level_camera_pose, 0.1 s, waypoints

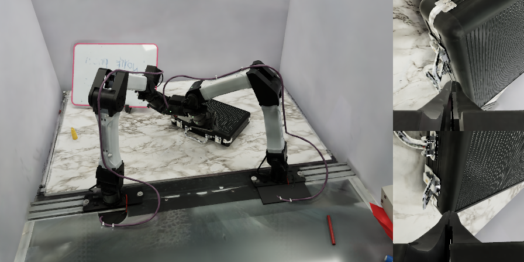R 71 829 1046, 22 82 53, 29 -57 77, 0. L -94 837 1151, 43 81 40, 56 -58 59, 0. Camera 928, 0 63 78, 100 0 0
R518707511522582553529443577000 L477709538543581540556442559000

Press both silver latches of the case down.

R519708510520585549529447580000 L476708538542580543554440560001
